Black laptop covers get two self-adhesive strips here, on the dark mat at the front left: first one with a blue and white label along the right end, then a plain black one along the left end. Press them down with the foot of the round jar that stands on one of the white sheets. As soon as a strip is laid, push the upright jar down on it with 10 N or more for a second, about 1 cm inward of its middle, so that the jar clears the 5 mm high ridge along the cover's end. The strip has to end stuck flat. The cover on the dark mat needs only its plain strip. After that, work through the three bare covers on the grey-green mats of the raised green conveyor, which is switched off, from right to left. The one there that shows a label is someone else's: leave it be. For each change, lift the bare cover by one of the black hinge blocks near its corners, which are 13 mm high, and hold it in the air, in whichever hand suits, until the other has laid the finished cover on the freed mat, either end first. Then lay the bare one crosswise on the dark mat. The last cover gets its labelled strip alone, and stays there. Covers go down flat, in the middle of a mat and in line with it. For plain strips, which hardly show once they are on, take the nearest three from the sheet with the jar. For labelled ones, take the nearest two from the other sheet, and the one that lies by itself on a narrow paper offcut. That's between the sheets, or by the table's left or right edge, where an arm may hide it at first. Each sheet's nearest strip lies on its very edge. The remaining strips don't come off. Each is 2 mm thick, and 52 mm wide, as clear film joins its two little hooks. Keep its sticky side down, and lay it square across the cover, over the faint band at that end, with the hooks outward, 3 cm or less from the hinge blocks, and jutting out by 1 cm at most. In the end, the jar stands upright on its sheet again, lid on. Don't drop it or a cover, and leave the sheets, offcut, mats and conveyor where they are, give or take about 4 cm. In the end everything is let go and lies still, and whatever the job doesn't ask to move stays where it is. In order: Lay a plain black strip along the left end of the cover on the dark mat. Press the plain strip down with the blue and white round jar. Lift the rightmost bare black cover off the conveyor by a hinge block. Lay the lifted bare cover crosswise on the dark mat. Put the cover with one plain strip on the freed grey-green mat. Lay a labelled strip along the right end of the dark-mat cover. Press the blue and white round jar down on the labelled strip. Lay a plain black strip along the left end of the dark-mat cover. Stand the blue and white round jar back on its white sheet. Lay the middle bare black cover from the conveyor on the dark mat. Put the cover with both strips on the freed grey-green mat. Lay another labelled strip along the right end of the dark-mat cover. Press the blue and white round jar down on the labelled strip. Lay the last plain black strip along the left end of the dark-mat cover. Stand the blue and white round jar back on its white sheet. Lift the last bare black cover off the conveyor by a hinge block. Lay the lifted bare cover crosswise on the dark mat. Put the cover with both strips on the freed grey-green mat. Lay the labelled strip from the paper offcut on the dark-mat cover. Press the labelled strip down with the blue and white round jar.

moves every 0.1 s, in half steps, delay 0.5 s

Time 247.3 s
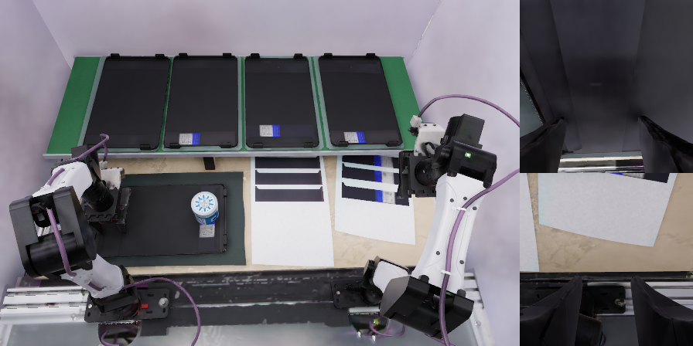C560 R592688346499590543600500502041 L407738341504600500600497503060

L506396499504496505500
L539388503511488505509
L571390507517478504509
L617406508525476506519
L643416513533474506513
L653422509543476506518
L653428503545474505510
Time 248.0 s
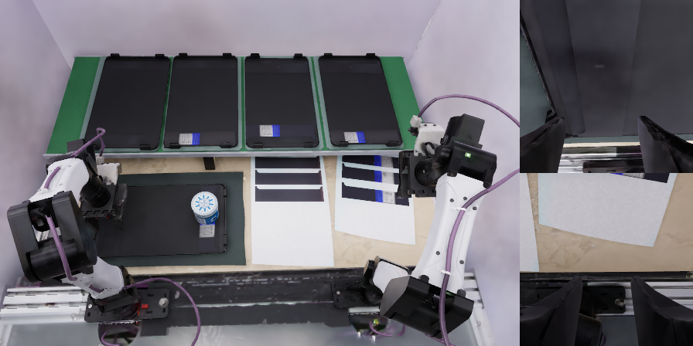C560 R592688346499590543600500502041 L407728342501600502600499504062

L654438504549474500507
L657448514553476498500
L652470518550484496500
L647484521545490495500
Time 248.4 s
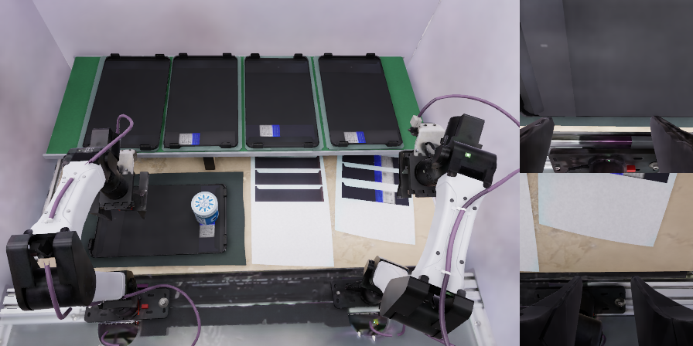C560 R592688346499590543600500502041 L424718345500599515600499505082

L608498521534492497500
L576504517526494499500
L539490521522490496500
L519480521518490496500
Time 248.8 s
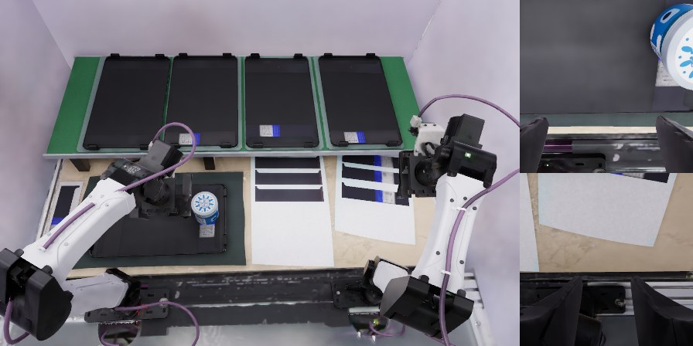C560 R592688346499590543600500502041 L451712342500594534600500502090

L507480517515492496500
L504480515511494498500
L503482512511494498500
L502482511510494500500
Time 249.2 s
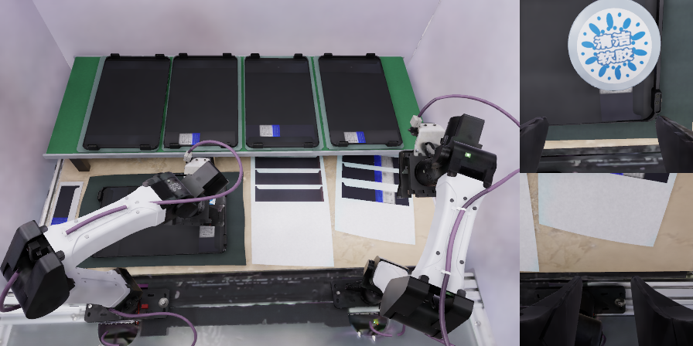C560 R592688346499590543600500502041 L468716341500590544600501498090

L503482510508496499500
L504484508507498497500
L503484507
L504486505
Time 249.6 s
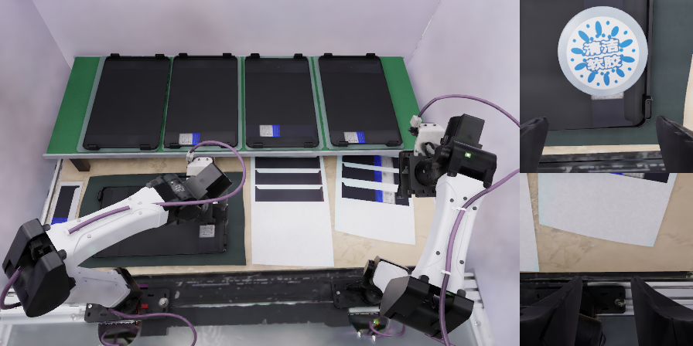C560 R592688346499590543600500502041 L469716342500589546600500500090

L505488503
L503492500
L501496498
hold
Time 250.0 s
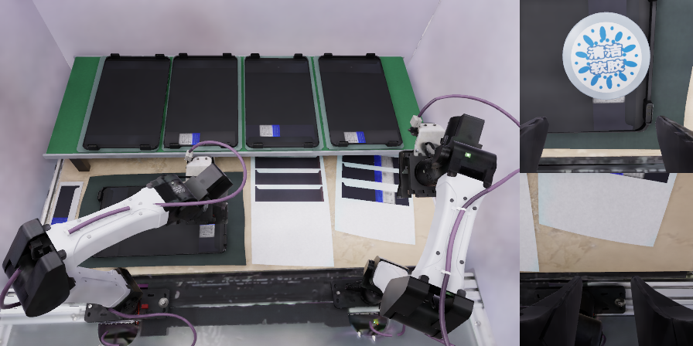C560 R592688346499590543600500502041 L469715343499588548600501502090

hold
hold
hold
L499506502
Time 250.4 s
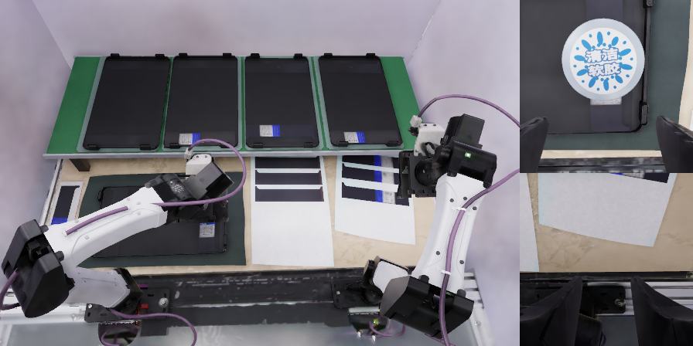C560 R592688346499590543600500502041 L469714343500587550600499502090

L499512504
L499522512
L502534518
L500548524
L496562527497502505500
L491568526495502507500
L493564527495502504500
L496556527496504502500
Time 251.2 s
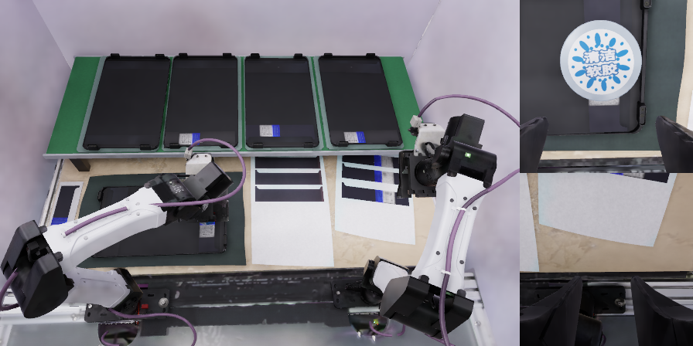C560 R592688346499590543600500502041 L470713344502586551600497502090

L496554527496504502500
L495552524494504501500
L495552521493504503500
L494548515493504503500
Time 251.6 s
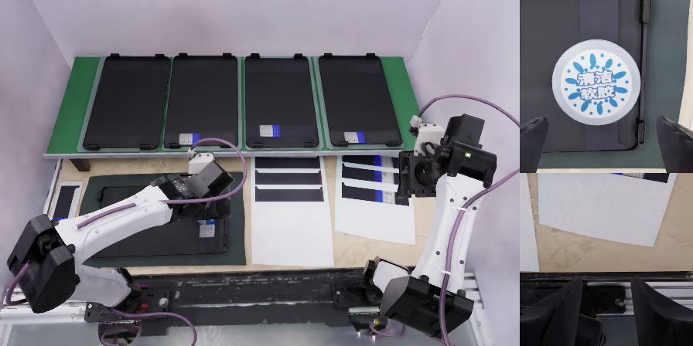C560 R592688346499590543600500502041 L470718348500586551600498503090

L493542510493504503500
L492536501493504503500
L490532497493504503500
L489532495493504503500
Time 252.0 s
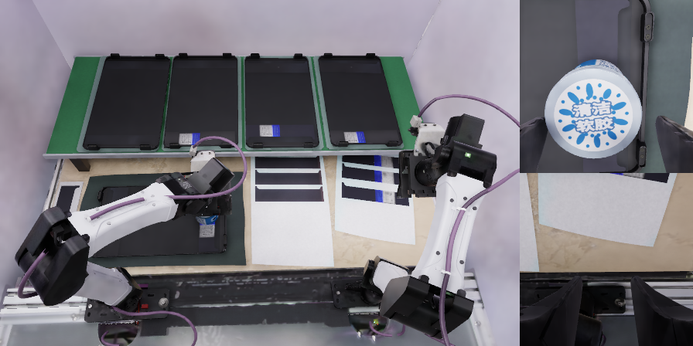C560 R592688346499590543600500502041 L471723353500585552600498503090

L489532492492502504500
L487530491492502504500
L487530491492502504500
L489526492492502504500
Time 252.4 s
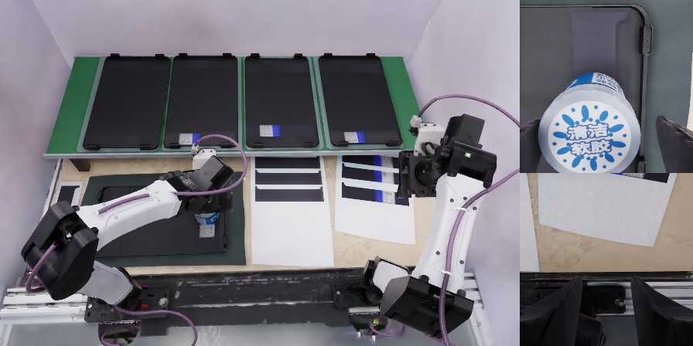C560 R592688346499590543600500502041 L471725355501585553600498502090

L493516495494502501500
L500506500
hold
hold
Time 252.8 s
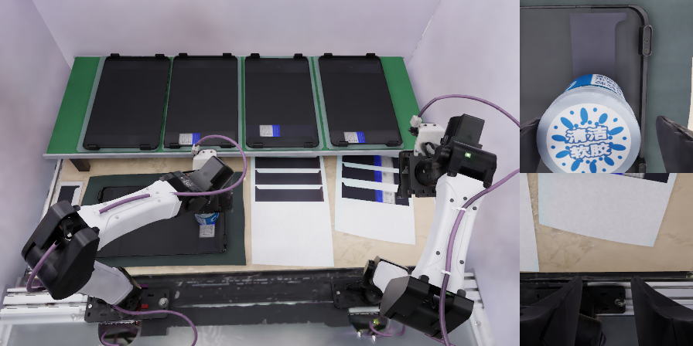C560 R592688346499590543600500502041 L471726355501585552600498502090

hold
hold
L498498499500500500460
L498498499500500500460
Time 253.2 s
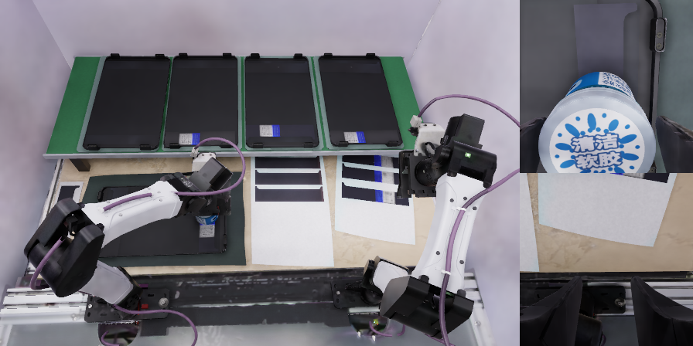C560 R592688346499590543600500502041 L470729354500587550600499501090

L498498499500500500460
L503498500500500500465
L501498498500500500465
L501498498500500500465
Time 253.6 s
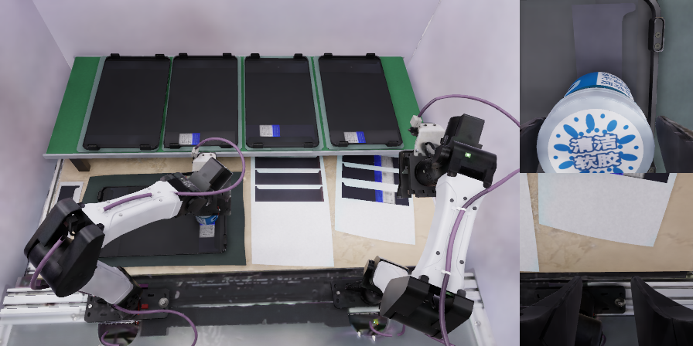C560 R592688346499590543600500502041 L470729354501587550600499501085

hold
hold
hold
hold
